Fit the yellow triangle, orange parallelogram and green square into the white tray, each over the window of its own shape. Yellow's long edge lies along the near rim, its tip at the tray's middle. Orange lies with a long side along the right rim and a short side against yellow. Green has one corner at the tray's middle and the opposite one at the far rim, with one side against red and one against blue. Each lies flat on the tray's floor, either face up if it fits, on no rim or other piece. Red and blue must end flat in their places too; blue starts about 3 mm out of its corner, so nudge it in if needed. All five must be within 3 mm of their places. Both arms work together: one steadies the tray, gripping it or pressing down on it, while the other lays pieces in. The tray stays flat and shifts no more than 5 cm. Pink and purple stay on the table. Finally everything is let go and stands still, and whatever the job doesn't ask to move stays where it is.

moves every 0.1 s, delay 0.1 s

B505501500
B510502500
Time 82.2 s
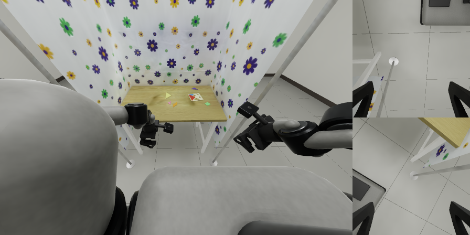C546 R564582309493584554581474552089e602504219 L465613320499600498500498400089e411525269

B515503500
B518504500
B519505500
B519505500
B519505500
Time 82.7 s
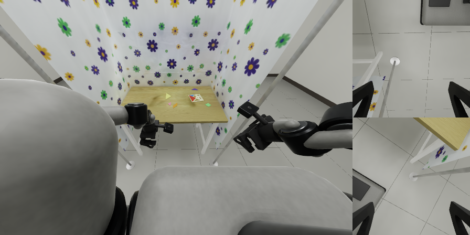C545 R566584309493584554582474552089e603506218 L467615321499600498499498400089e413527270

B519505500
B519505500
B519505500
B519505499
B519505499
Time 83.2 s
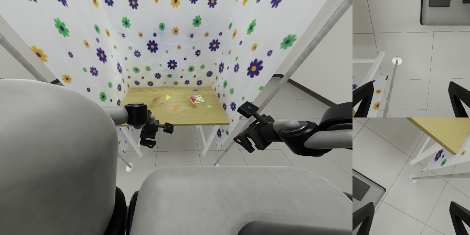C546 R567585308493584554581474552089e605507218 L469615319499600498500498400089e414528268

B519505500
B519505500
B519505500
B519505500
B519505499
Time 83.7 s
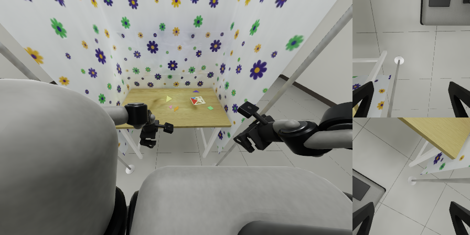C546 R568584306492584554581474552089e607506216 L470615317499600498500498400089e415527265

B519505499
B519505500
B519505500
B519505500
B519505500
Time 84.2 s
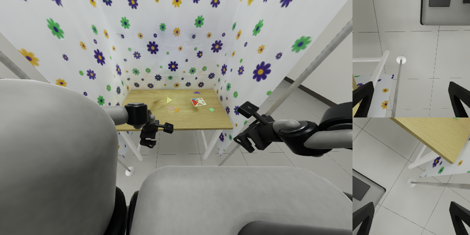C547 R570587310493584554581474552089e608509220 L471618321499600498500498400089e417530269

B519505500
B519505500
B519505499
B519505499
B519505500
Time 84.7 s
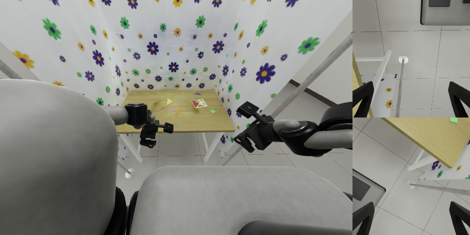C546 R568585309492584554581474552089e607507219 L470616320499600498500498400089e415528268

B519505500
B519505500
B519505500
B519505500
B519505499
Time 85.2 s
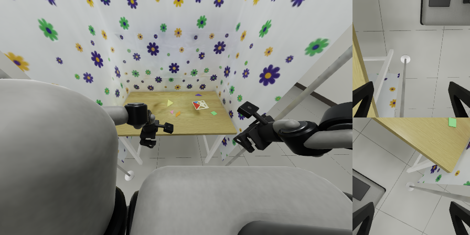C546 R570584309492584553580474553089e609506219 L471615318499600498501498400089e417527266

B519505499
B519505500
B519505500
B519505500
B519505499
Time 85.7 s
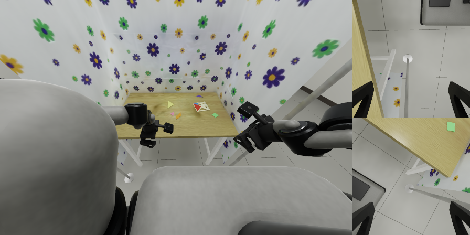C546 R572582309492584554581474553089e611504219 L474613319499600498500498400089e420525268

B519505499
B519505500
B519505500
B518505500
B518505500
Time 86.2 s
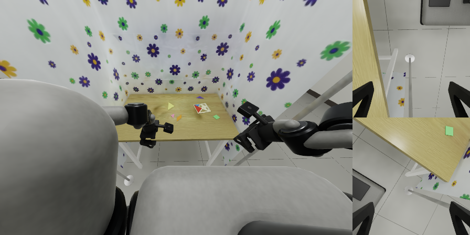C547 R565585310493584554582474552089e602507219 L466616321499600498499498400089e412528270

B518505499
B519505499
B519505500
B519505500
B519505500
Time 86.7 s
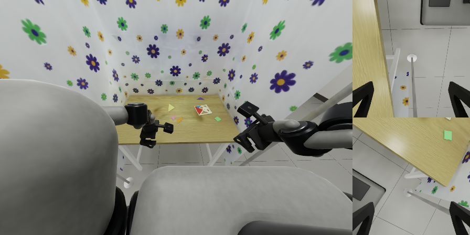C546 R567586311492584554581474552089e606508220 L469616321499600498500498400089e414528270

B519505500
B519505500
B519505499
B519505499
B519505500
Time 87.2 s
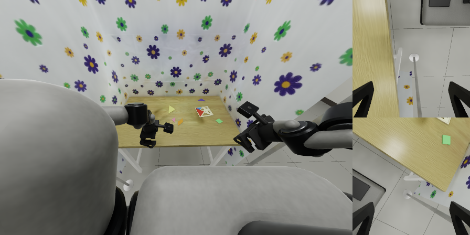C547 R565584312493584554581474552089e603506221 L466615323499600498500498400089e411527271

B519505500
B519505499
B519505500
B519505500
B519505500
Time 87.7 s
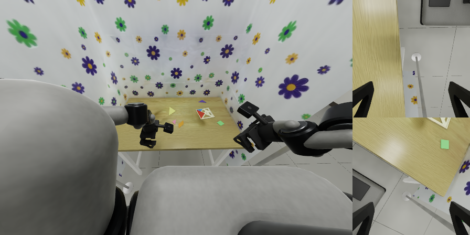C545 R569581311492584554581474552089e607504220 L470612321499600498500498400089e416524270

B519505499
B519505500
B519505500
B519505499
B519505499
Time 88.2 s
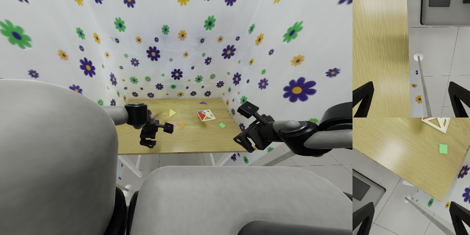C546 R569588311493584554581474552089e607510220 L470619322499600498500498400089e416531270

B519505500
B519505500
B519505500
B519505499
B519505499
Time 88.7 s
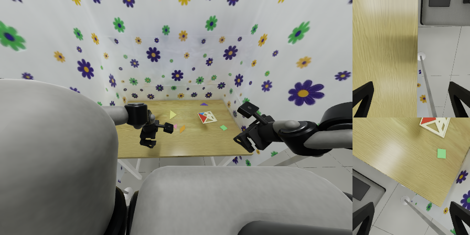C546 R567584311492584554581474553089e606506220 L468614321499600498500498400089e414527269

B519505500
B519505500
B519505500
B519505500
B519505499
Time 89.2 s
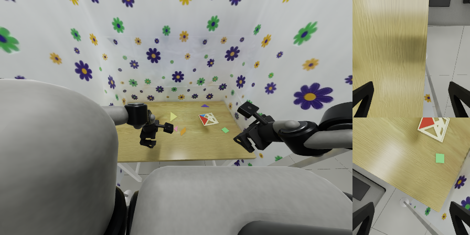C546 R568585310492584554581474552089e606507220 L469615321499600498500498400089e415528269

B519505499
B519505500
B519505500
B519505500
B519505500
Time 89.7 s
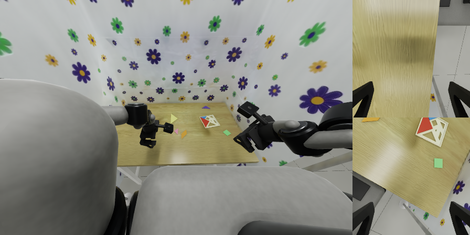C546 R568583313491584553579474555089e609505224 L469613321499600498503498400089e417525268

B519505499
B519505499
B519505500
B519505500
B519505499
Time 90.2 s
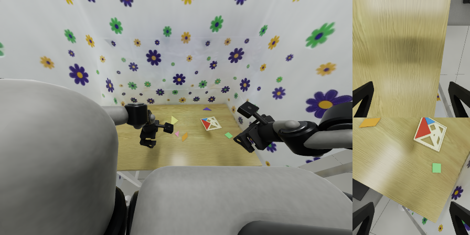C546 R564583305493584554581474552089e601505214 L465614316499600498499498400089e410526265

B519505499
B519505500
B519505500
B519505500
B519505500
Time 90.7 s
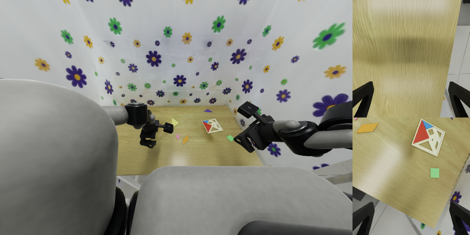C546 R569583311493584554581474552089e607505220 L470614322499600498500498400089e416526270

B519505500
B519505499
B519505499
B519505500
B519505500
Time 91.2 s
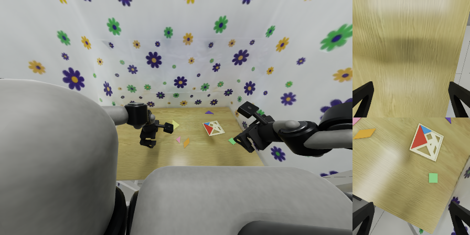C547 R567583310493584554581474552089e605506220 L468614321499600498500498400089e413526270

B518505500
B519505500
B518505499
B519505499
B519505500
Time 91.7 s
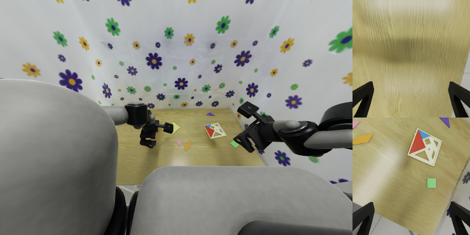C546 R568585309493584554581474552089e605507219 L469615321499600498499498400089e414528269

B519505500
B519505499
B519505499
B519505500
B519505500
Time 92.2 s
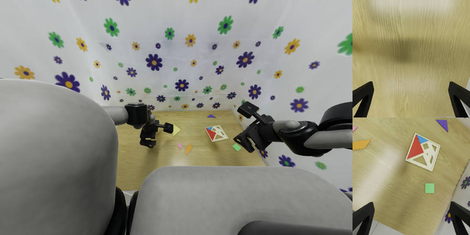C545 R565583311493584554581474552089e603506221 L467614322499600498500498400089e412526271

B519505500
B519505500
B519505500
B519505499
B519505499
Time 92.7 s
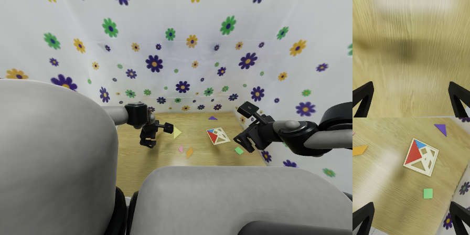C547 R569586309492584554581474553089e608508218 L470617319499600498500498400089e416529267

B519505500
B519505500
B519505499
B519505500
B519505500
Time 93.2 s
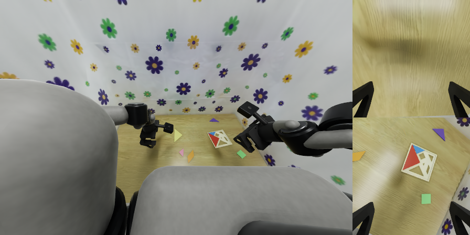C547 R565581310492584553581474553089e604503220 L466612320499600498501498400089e412524267

B519505500
B519505500
B519505499
B519505499
B519505500
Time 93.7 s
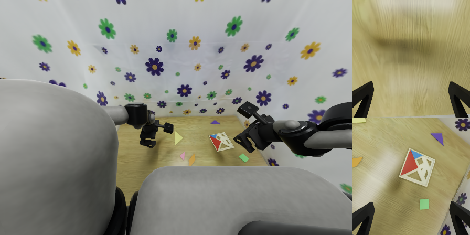C547 R568587308492584554581474553089e607509217 L470618318499600498500498400089e416530266

B514503500
B509502500
hold
hold
hold
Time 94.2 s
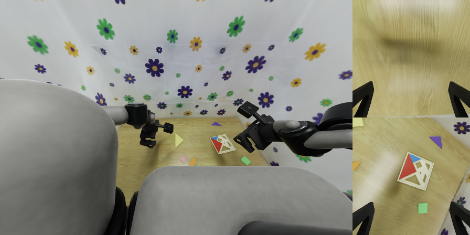C546 R570586305493584554582474551089e606506218 L471616318499600498498498400089e416528267

hold
R490509506498499499460
R481518511495498499460
R475525512493496498460
R475526512493496498468
R476523514494495495484
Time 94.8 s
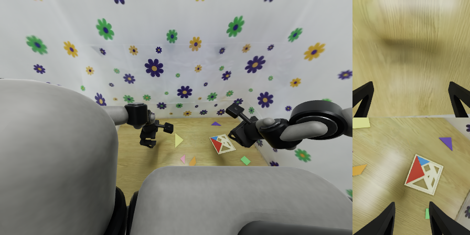C546 R561595309491589546582480554029e602498237 L471616318499600498498498400089e416528267

R475518518496494495495
R474520516495495496500
R475523513494496497500
R475525512494496497500
R474524512494496498500
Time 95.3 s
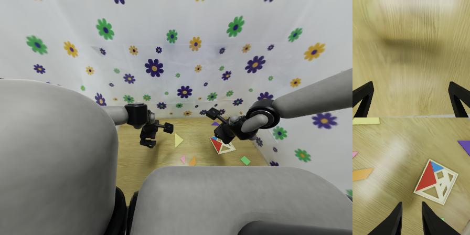C546 R550605317493593537576481561023e585491265 L471616318499600498498498400089e416528267

R475524512494496498500
R475524512494496498500
R475525511493496497500
R474525510493496498500
R473525510493497498500
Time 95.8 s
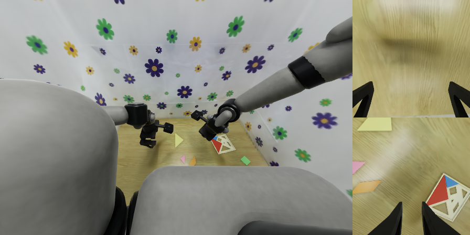C546 R538615325494596528572484568023e574499283 L471616318499600498498498400089e416528267

R474525509493497498500
R472525510493496499500
R473525509492496499500
R473525509492497499500
R472524509493497499500
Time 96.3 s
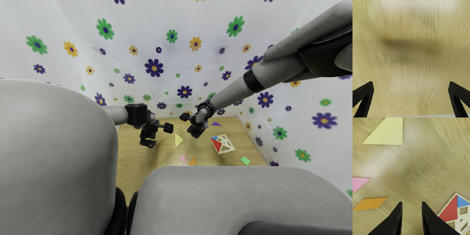C546 R527627332497598517568490572023e564510295 L471616318499600498498498400089e416528267

R472525509493496499500
R472525509493496499500
R471524509493496499500
R471524509492495498500
R472525507492495499500
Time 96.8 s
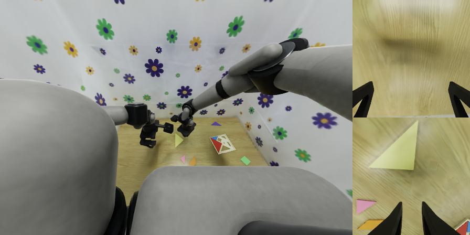C546 R515638339499600506564496577023e553524301 L471616318499600498498498400089e416528267

R474524505493496499500
R481518501495498500500
R486516500
R491516499
R493516500
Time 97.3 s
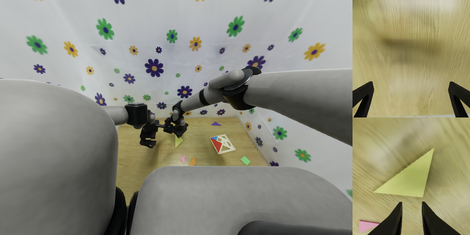C546 R508646342500600500562500579023e544534303 L471616318499600498498498400089e416528267

R495510498
R496508497
R499508498
R499509499
R499509498
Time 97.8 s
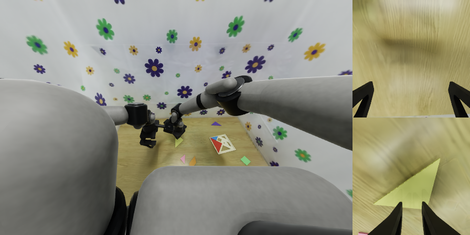C546 R506651342499600500562501578023e542540303 L471616318499600498498498400089e416528267

R499509498e502511501
R499507498e503509501
R499505498
R503504501
R503503502
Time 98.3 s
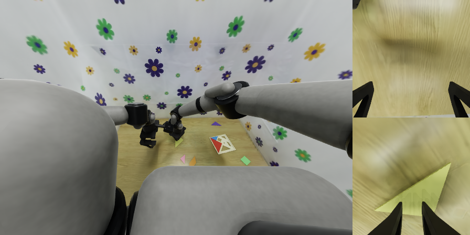C546 R505654341498600499561502579023e542542303 L471616318499600498498498400089e416528267

R502502501
R502501501
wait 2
R506503502
R510505503
R506506502
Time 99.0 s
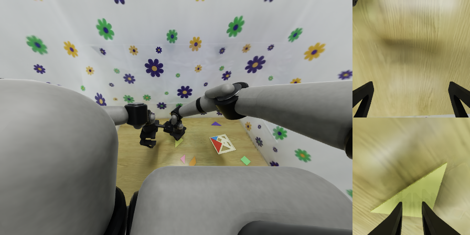C546 R506654342499600499561501579023e542543303 L471616318499600498498498400089e416528267

R502507500
R499507499
R498506499
R498503500500491500500
R497501500500483501500
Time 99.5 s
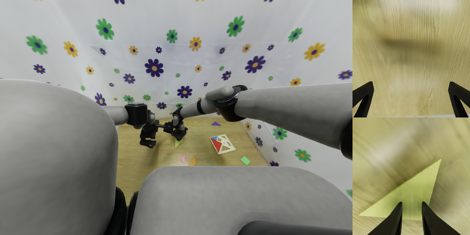C546 R508657343500600499559501581023e543545303 L471616318499600498498498400089e416528267

R497501499500480501500e503496501
R498501497499480500500e505496501
R498502495498481501500
R500501498499481501500
R501500498500480500500
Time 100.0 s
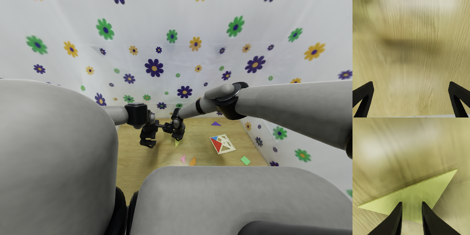C546 R507657343499600500528500596023e542542303 L471616318499600498498498400089e416528267

R501500498499480500500
R500500497499480500500e507497501
R500501497499480500500e509499502
R500502495498482500500
R502501498499482500500
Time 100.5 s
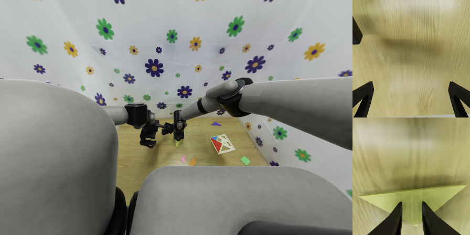C546 R506657343499600500493500600023e544540303 L471616318499600498498498400089e416528267

R502501497499480500500
R501501497499480500500e509499501
R502496497499489499500e512498502
R504493496
R504491498499509500540
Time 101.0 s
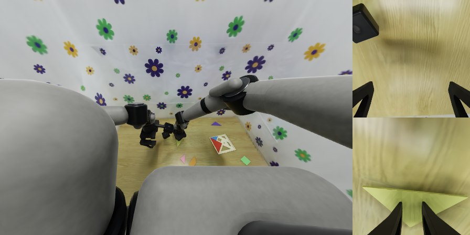C546 R508656342500600500469500595023e547539303 L471616318499600498498498400089e416528267

R502490502500517500540
R501494503500520500540
R501498501500519500523
R500500500500519501511
R502500500500520500500
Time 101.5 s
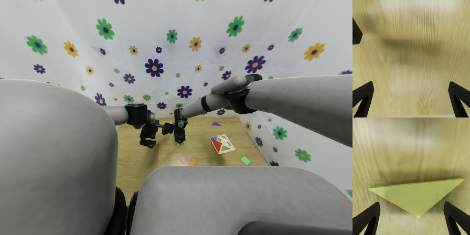C546 R507653342500600500500500600077e548539304 L471616318499600498498498400089e416528267

R503500501500520500500
R502501501500520500500e507513502
R502503501499520500500e507515502
R504505500499520500500
R504506499500520500500
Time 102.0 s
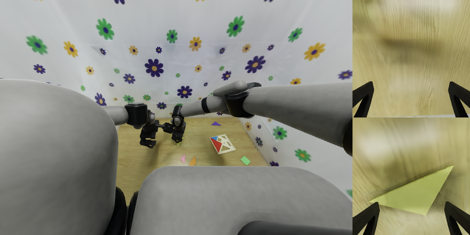C546 R507653343500600500531500595077e550544304 L471616318499600498498498400089e416528267

R502505499500520500500
R502505499499520500500
R503506500499520500500
R502506499499511500500
R501506498
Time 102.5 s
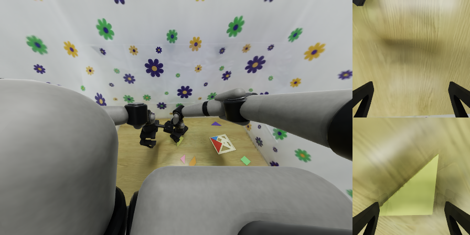C546 R508655343499600500561501579077e551550304 L471616318499600498498498400089e416528267

R500503499
hold
R499501498
R499501498
R499501499e497497500
Re497496500
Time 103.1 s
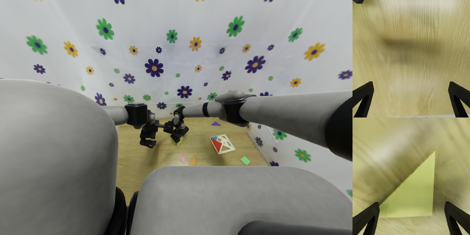C546 R509656343500600499562501579077e551551304 L471616318499600498498498400089e416528267

hold
R497498501
hold
hold
hold
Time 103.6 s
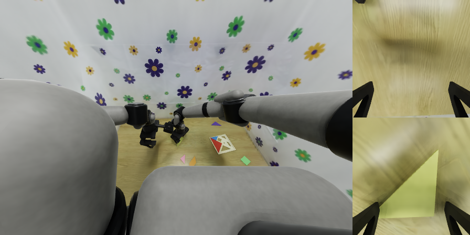C546 R509656343500600499562501579077e550551304 L471616318499600498498498400089e416528267

hold
hold
hold
hold
R499501496
R497501492
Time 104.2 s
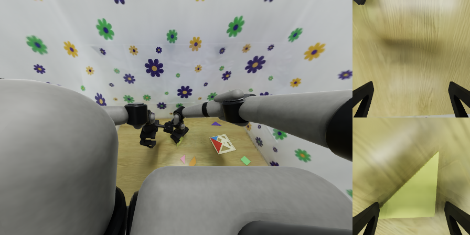C546 R508656343499600498562502579077e550551304 L471616318499600498498498400089e416528267

R499503494
R500505497
R508504502
R514503503
R519502505
